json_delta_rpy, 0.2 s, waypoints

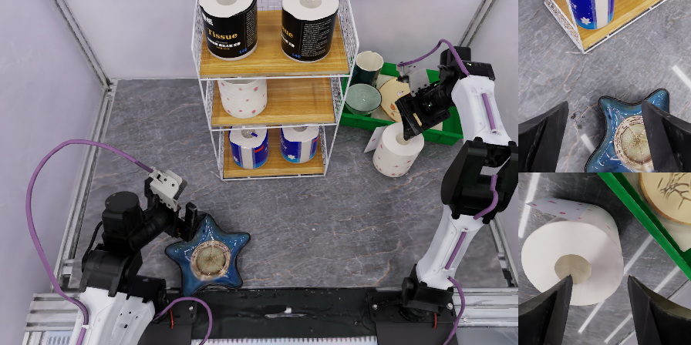R 427 -359 137, 31 22 -93, 51 -86 -3, 59. L 196 212 183, 75 -52 -41, -57 -82 0, 75. Camera -155 24 956, 49 3 -87, 0 -100 -3

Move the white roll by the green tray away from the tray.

{"right": {"position": {"x": 5.0, "y": 0.3, "z": -29.0}, "rotation": {"roll": -0.4, "pitch": -1.4, "yaw": -0.4}}, "left": {"grip": 0.90}}
